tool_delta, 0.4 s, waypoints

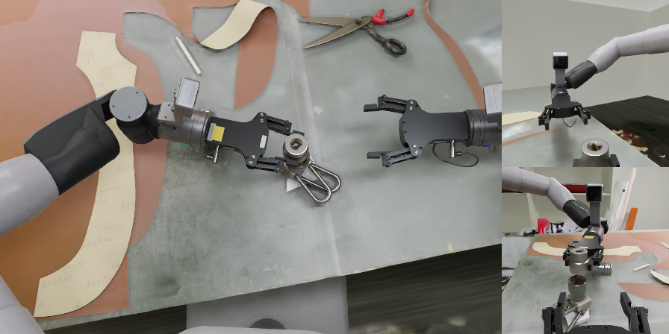R 174 727 233, -100 7 -2, -2 0 100, 69. L 46 738 209, 98 2 -22, -22 -1 -98, 40. Camera 867, -3 97 24, 100 3 0

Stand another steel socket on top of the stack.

R500500500500500500502 L495501504500499501486
